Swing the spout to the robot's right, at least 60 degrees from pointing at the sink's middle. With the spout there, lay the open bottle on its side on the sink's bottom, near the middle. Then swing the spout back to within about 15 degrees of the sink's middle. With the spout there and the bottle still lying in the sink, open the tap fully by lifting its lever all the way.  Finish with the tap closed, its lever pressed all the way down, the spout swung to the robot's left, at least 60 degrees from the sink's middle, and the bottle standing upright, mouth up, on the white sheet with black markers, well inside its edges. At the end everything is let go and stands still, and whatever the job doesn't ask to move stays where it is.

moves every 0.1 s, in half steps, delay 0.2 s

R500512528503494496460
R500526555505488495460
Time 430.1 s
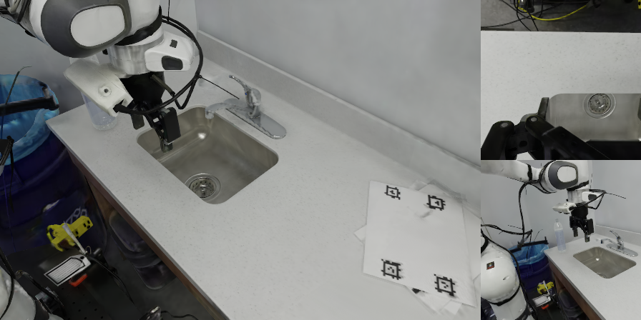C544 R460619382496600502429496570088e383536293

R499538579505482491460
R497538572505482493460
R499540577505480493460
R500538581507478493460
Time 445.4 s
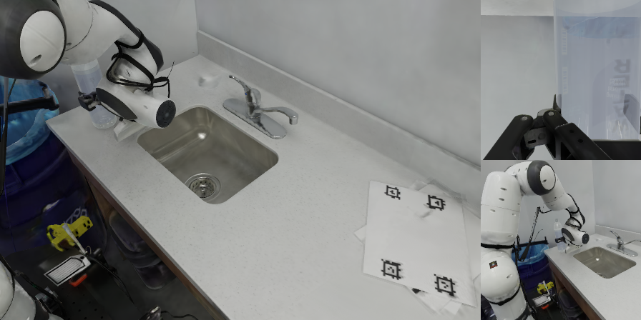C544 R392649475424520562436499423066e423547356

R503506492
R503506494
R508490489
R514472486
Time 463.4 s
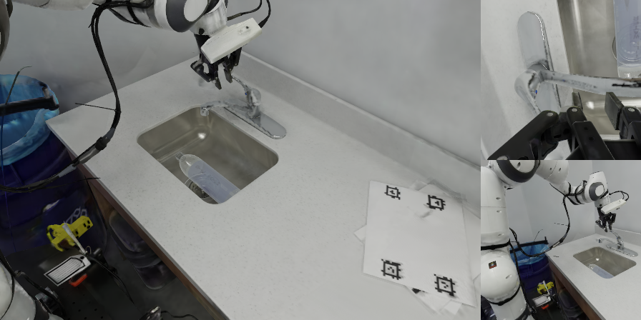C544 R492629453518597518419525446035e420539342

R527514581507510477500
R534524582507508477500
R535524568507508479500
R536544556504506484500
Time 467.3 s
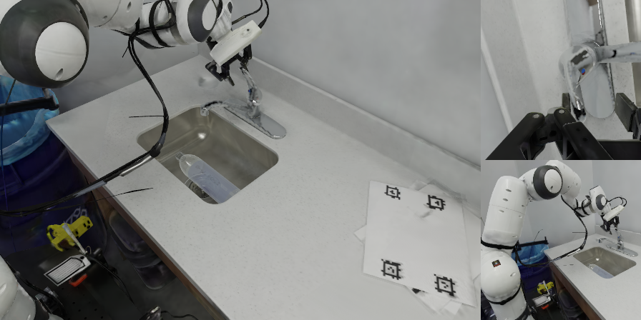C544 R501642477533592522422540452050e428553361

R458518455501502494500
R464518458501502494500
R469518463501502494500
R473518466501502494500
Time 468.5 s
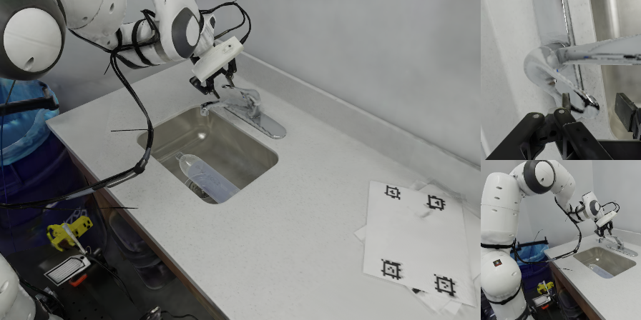C544 R492649471534591522422541453050e424548356

R485506478
R486506482
R490506488
R493506493
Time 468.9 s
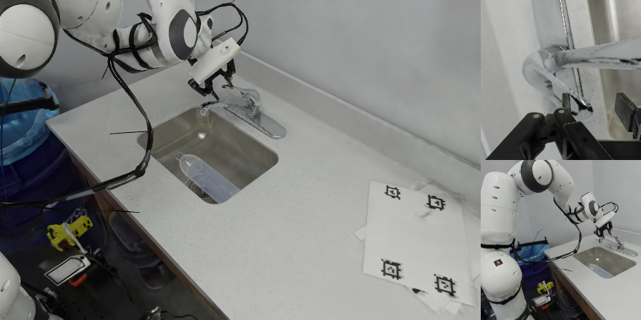C544 R491648469536590523423543453050e423547355

R495508493
R495508493
R495508493
R495508493
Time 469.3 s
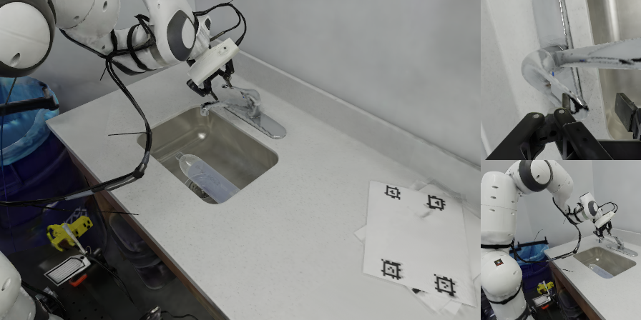C544 R490648469537590523423544453050e422546354

R495508493
R495508493
R495508493
R495508493
R495508493
R497460495
R498410498
R508382473495500507500
R521366453496498514500
R532396434495492519460
R537436425497490522460
R534472420497488524460
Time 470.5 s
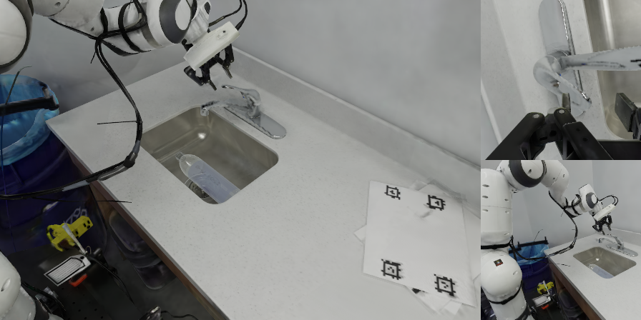C544 R491635463535591520421541454048e419542348

R523492441497488520464
R518500444499488520473
R517500442499488520483
R522500434501486522492
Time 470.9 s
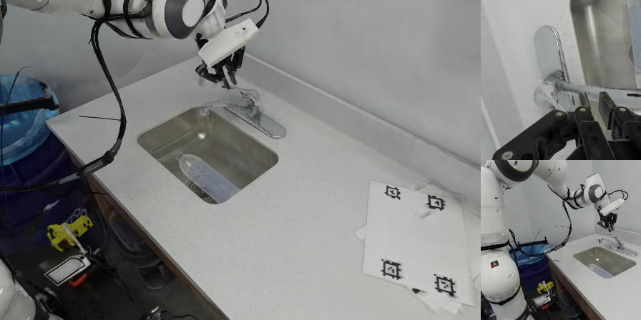C544 R497631450526595518419532452013e418538341

R519494450502488516500
R514516472503490510500
R507542491503490508500
R506568501505492507500
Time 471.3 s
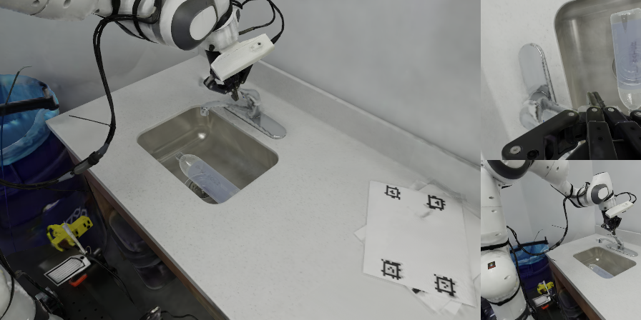C544 R500633439518597517417524449000e418537337

R510556512507492505500
R505560523508494503500
R495560534508494501500
R472534551508494501500
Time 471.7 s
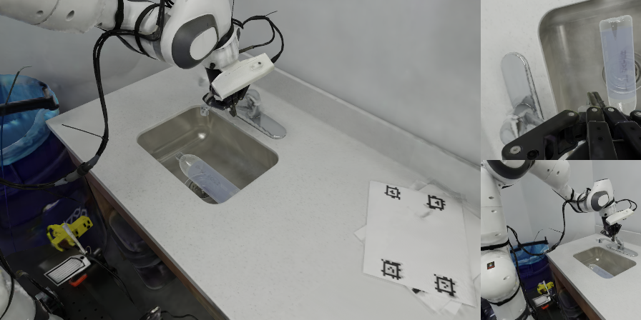C544 R498644434515598515417521448000e419537337

R452508566508494501500
R454486568508496501500
R450478580510496501500
R452478582510496501500
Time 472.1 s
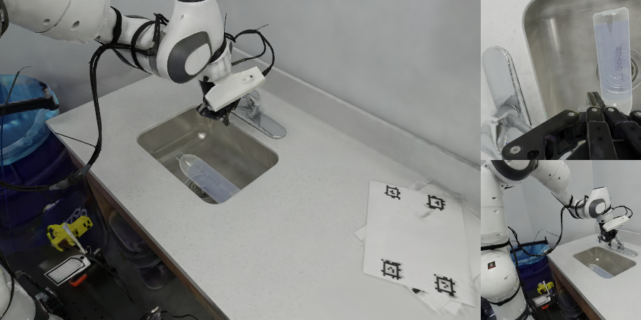C544 R490650438513598516418520446000e419538339

R451478588508496501500
R467480576508496501500
R471480589508496501500
R475480601508496501500
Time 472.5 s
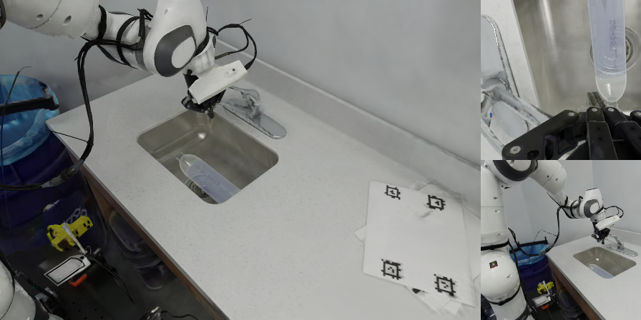C544 R482649444512598518419520445000e418538340

R473482617508496501500
R485486605506496501500
R492490612510496499500
R497490619512496498500
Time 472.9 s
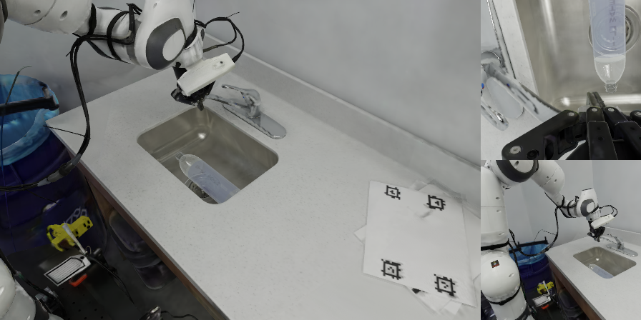C544 R475648452511597520419521445000e417539342

R497490633517496496500
R503490618515496496500
R510490625517496494500
R519490632519496493500
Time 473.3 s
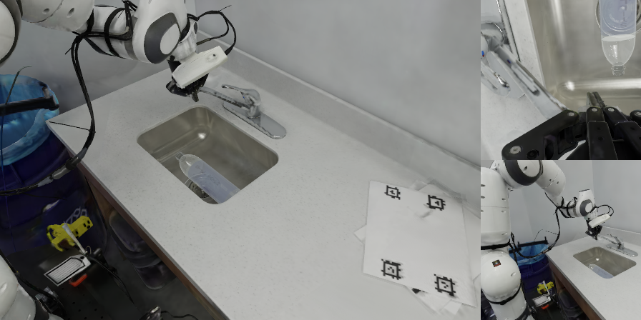C544 R471648462512597523420523444000e418541347

R522490639523496493500
R522490623521496495500
R530490616519496495500
R533490606517498494500
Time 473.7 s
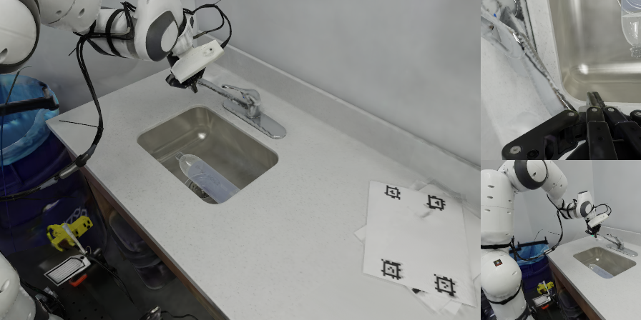C544 R469648473514594530422529445000e420544352

R536488600517498494500
R535488594515498496500
R534488586515498496500
R533486578513498496500
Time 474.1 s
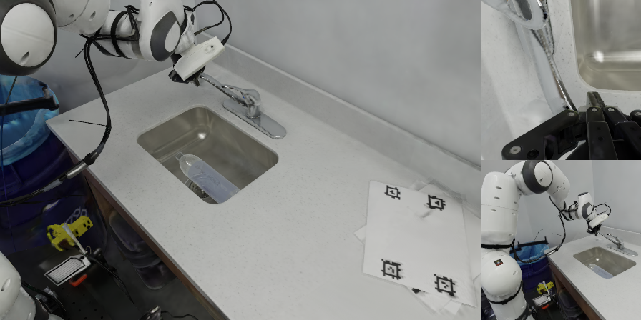C544 R470649482516593535423533445000e421547357

R532486573513498496500
R530486571513498496500
R530486569513498496500
R530486569513500496500
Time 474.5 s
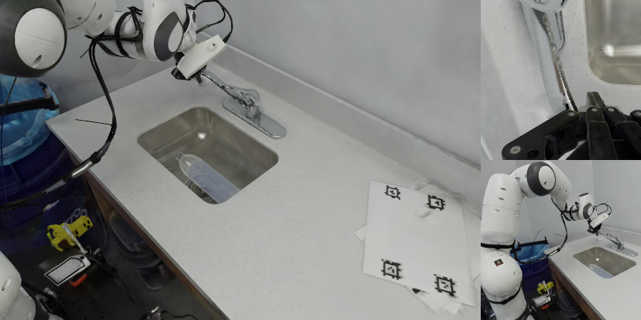C544 R471649486516591537424536446000e423549359

R529486563510500497500
R528486557508500497500
R527486552508500497500
R525486548508500497500
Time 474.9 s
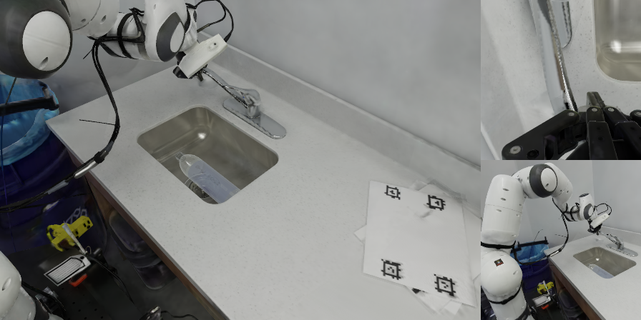C544 R472649489517590539424537446000e423551361

R524486546508500497500
R524486546508500497500
R524486544508500497500
R521482537506500499500
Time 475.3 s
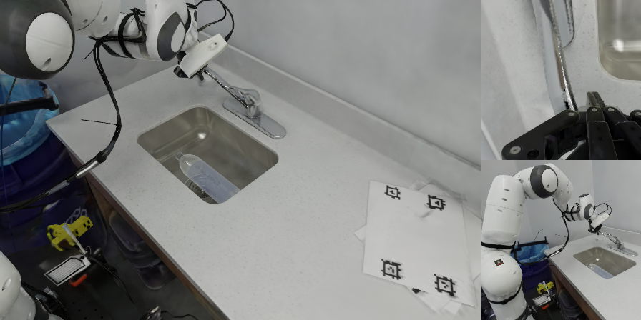C544 R473649490517590540424538447000e424551362

R518478529506500499500
R511476520
R507478509
R502484500
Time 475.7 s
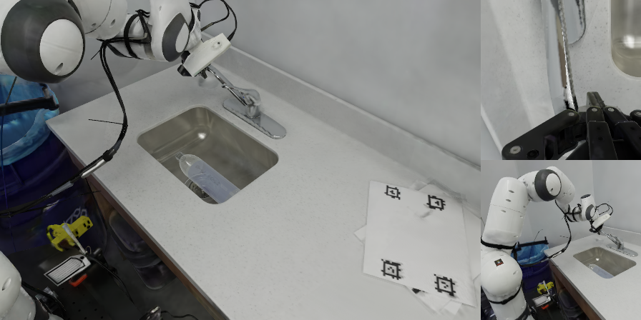C544 R475649495518589542424539448000e425554364

R499492494
R497498492
R496502489
R496502489
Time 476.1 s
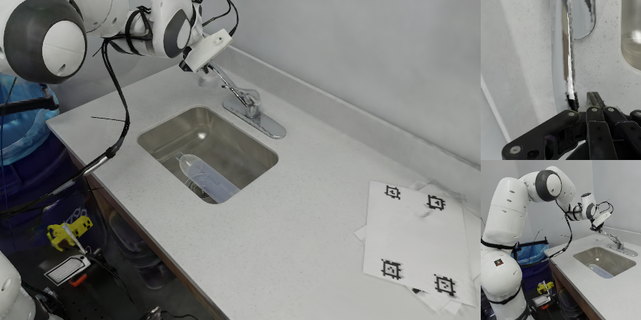C544 R476647497518588543425541449000e425554365

R496502489
R496502489
R496502489
R496502489
R495502491
R495500491
R495500493
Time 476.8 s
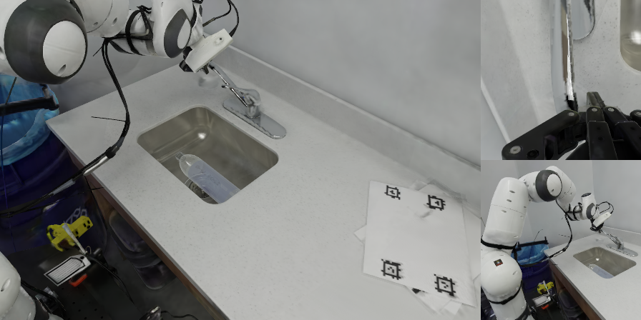C544 R476647496518589543424540448000e426554364

R497500495
hold
hold
hold
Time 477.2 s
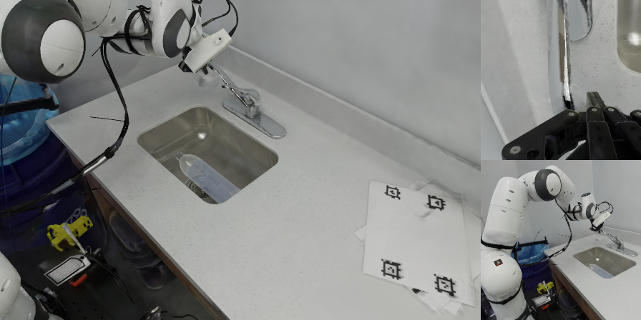C544 R475647495518589542425540448000e425554364

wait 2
R481502479496500499500
R460502456492498501500
R443500435488498500500
R446496440488500500500
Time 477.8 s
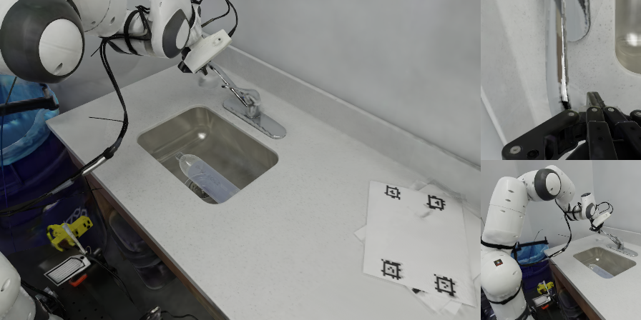C544 R475647494517589542425539447000e425553363

R445494431486500498500
R446496425486502498500
R443498417484504498500
R456498431488504498500
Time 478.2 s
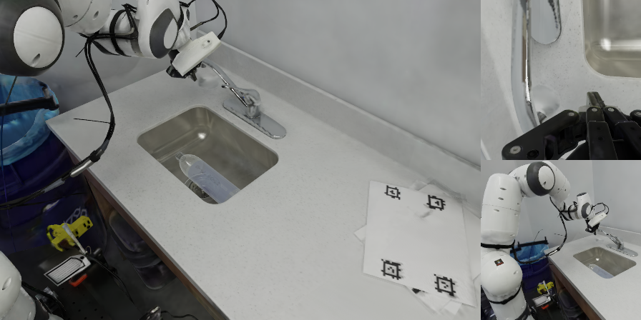C544 R466648486516592536426535443000e421548358

R469506425484504500540
R482514418482504499540
R487524409478504499540
R494518428482504497540
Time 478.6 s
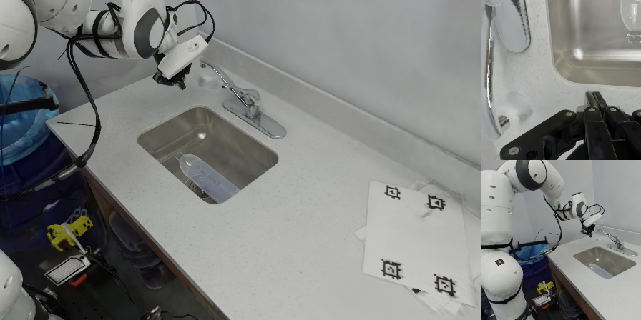C544 R459649475515595529427530439008e417543353

R514524433482504497540
R534530436480504497540
R548538432476502497540
R546532448480500497539
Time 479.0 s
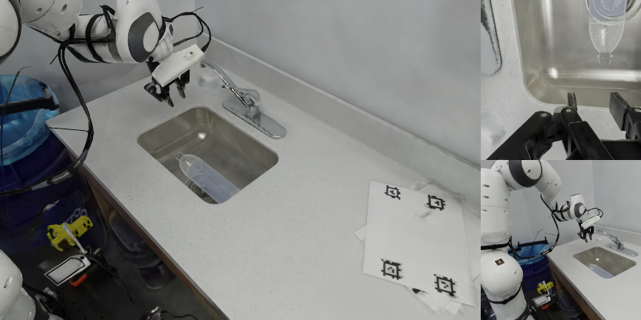C544 R458653464514597518426522436044e416541349

R551536453482500497531
R555542458480498497522
R561550454478498499512
R555544468482498497500
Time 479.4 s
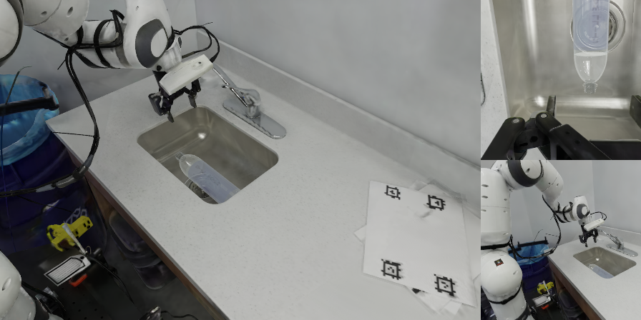C544 R463658453514599507426515434080e417541349

R559548470482498497500
R561550471480498497500
R565552467478498499500
R560544478482498497500
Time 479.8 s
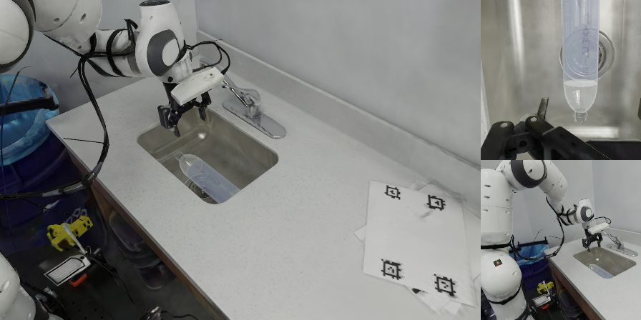C544 R469665444513599496426507433088e420543350

R554544488488498496500
R547544497492498497500
R540542500494498497500
R538538504
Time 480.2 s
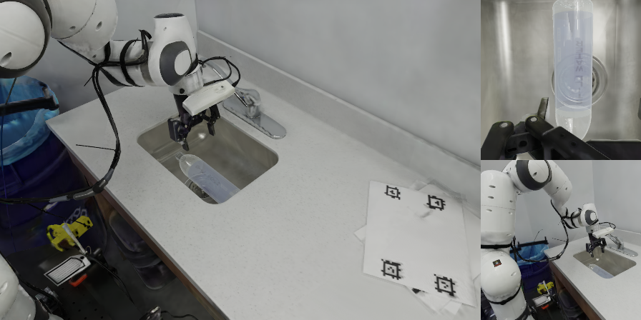C544 R475671437513598488427501432088e423545353

R537532507
R534526513
R534524515
R532524517503498494500
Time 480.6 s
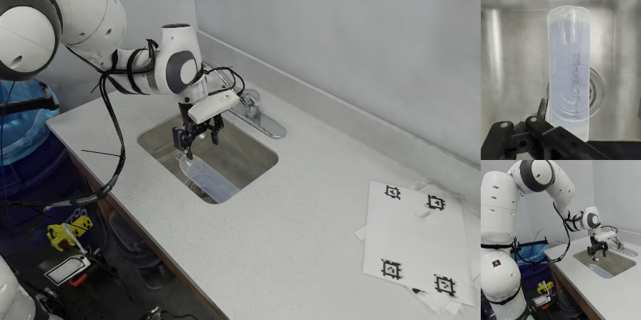C544 R477676433512598484427498432088e424546354

R530524517503498494500
R530524515503498494500
R528522516503498494500
R528516518503498494500
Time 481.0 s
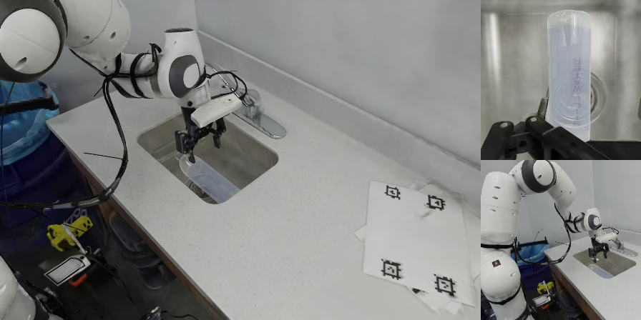C544 R479678432512598483427497432088e425547355

R525512520503498494500
R523510522505498495500
R523510524505498495500
R523510524505498495500
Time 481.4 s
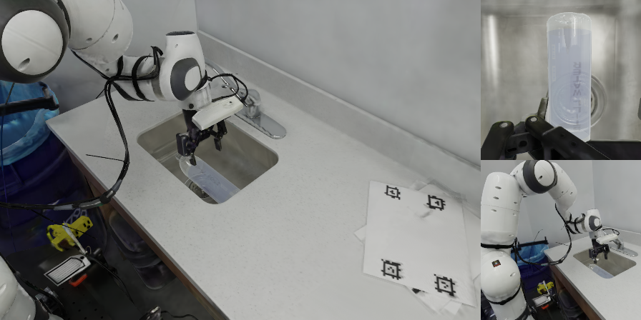C544 R479679431512598483427497432088e426548355

R519508519
R514506516
R508504511
R503500508
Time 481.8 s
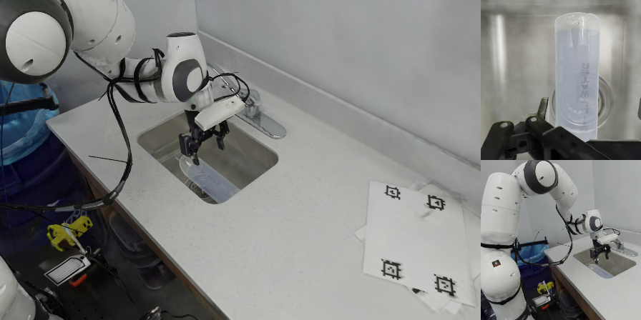C544 R482680433514598485428499431088e426549356

R499498504
hold
R496498497
R497498495
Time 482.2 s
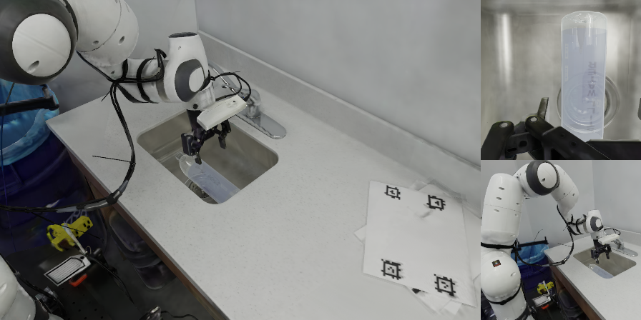C544 R482681434514598485428500431088e427550357

R499498496
R499498496
R499498496
R497498495
R497498495
R497498495
R500528500
R501558504
R505578507
R507598509
R507606509
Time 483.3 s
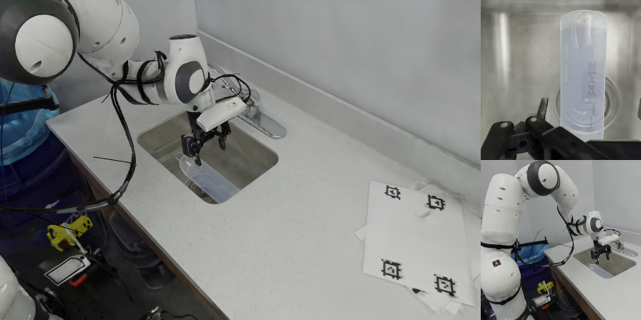C544 R482684434514598485428500431088e428551358

R508598511
R508598513
R510598516
R510578518
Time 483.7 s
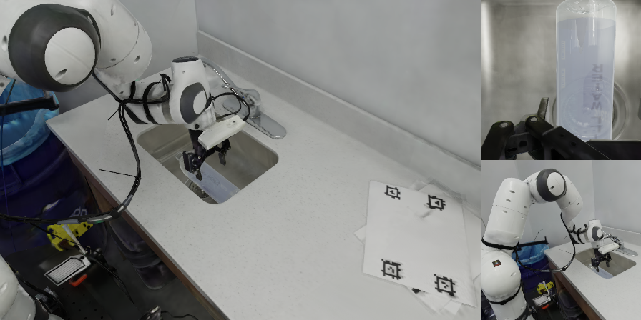C544 R482699433514598484428499431088e431558364

R510568516
R508558515
R506542513
R505532509
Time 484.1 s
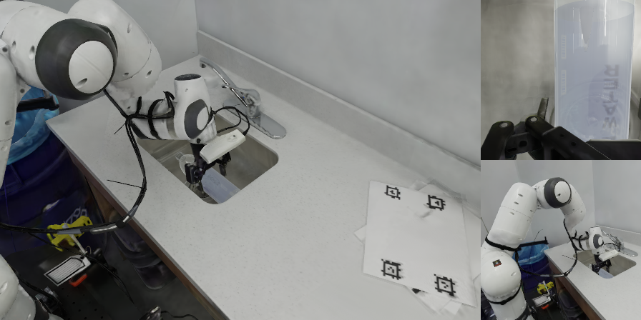C544 R482709433514598484428499431088e434563369

R505520507
R503512507
R505508507502502498460
R505506507502502498460
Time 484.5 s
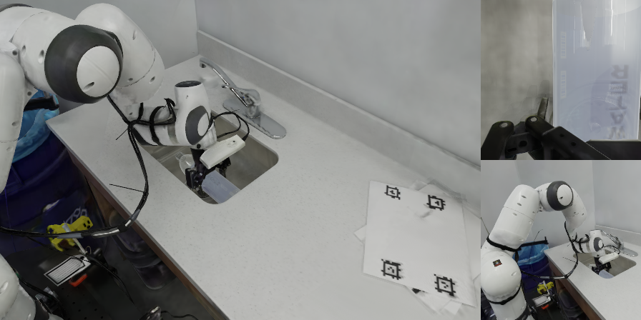C544 R482713433514598484428499431088e434565370

R505506507502500498460
R503508507502500498460
R501510504500500500460
R501510504500500500460
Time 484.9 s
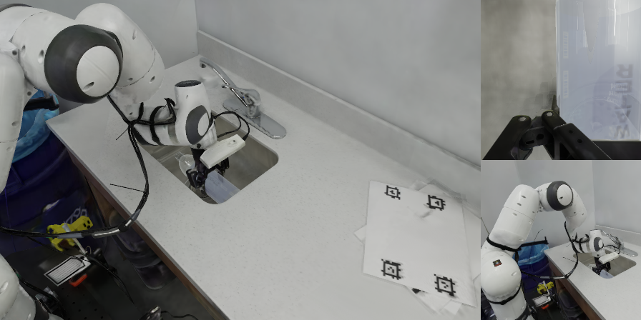C544 R482712433514598484428499431067e434565370

R501510504500500500460
R501510504500500500460
R501510504
R501510504
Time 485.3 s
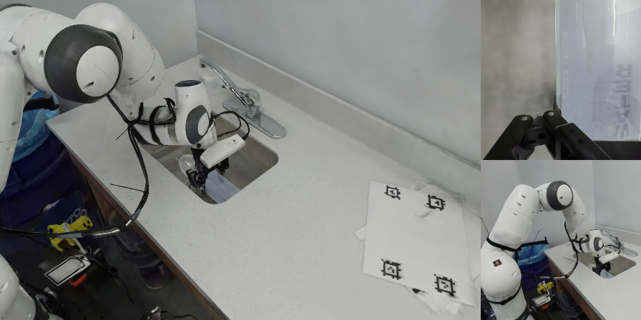C544 R482712433514598484428499431065e434565370

R501510504
R501510504
R501488504
R501466504
R501422504
R502378502
R500336502
R498346500
R494332497
R487326490
R484362484501498506490
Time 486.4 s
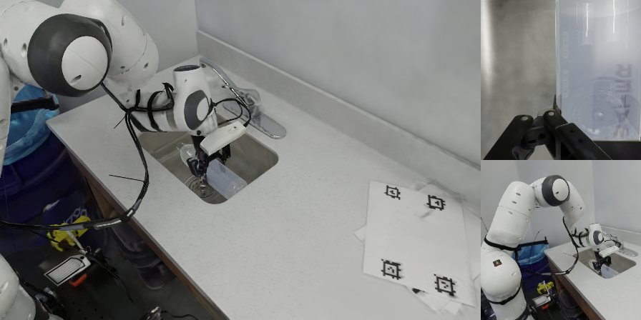C544 R484700435516597484427501432065e432560366

R483350481501498506490
R479340479501498508490
R479322479501498508490
R479350481503496508490
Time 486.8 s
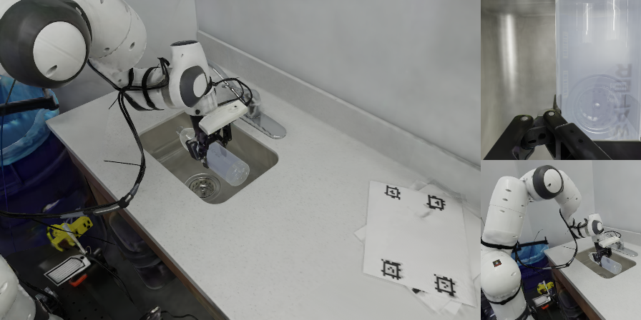C544 R485685436517597484427502432065e428553361

R480386485503496507490
R478424485503496507490
R478452483501496508490
R478462483501496508490
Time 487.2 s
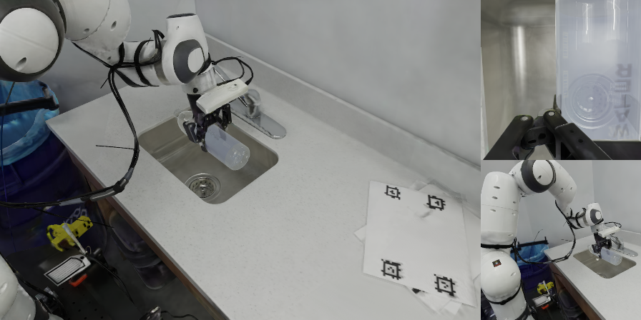C544 R485670436518597484426502433065e425547355

R480460485501496508490
R483456489501496506490
R489458492
R494466497
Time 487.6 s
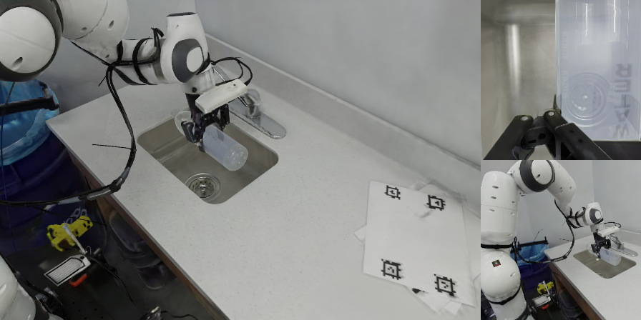C544 R483669434515597483427500432065e424546353

R498482498
hold
R502508500
R504510503
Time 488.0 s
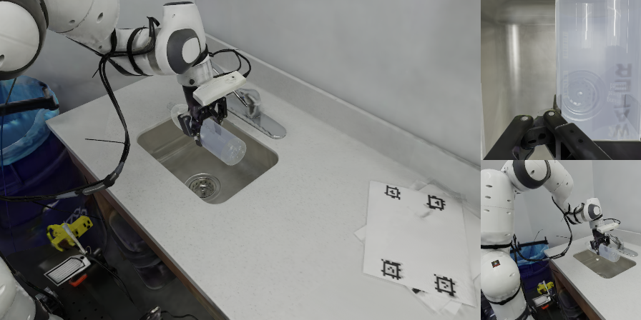C544 R482663433514598484428500431065e423544350

R503508507
R505506509
R504506511
R504506511
